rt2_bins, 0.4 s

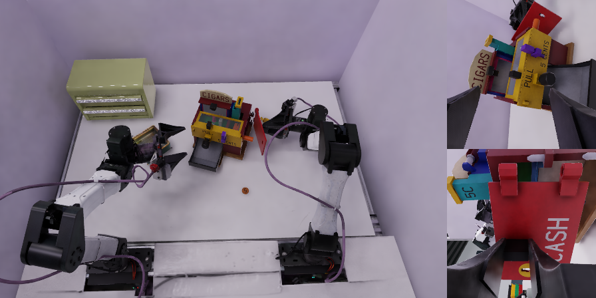R 434 -192 118, 25 97 -1, -2 0 -100, 28. L 313 97 213, 19 -98 -10, -51 -1 -86, 86. Camera -156 -6 958, 51 -3 -86, -4 -100 1

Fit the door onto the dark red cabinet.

0 128 133 128 128 128 131 255 128 128 128 128 128 128 0
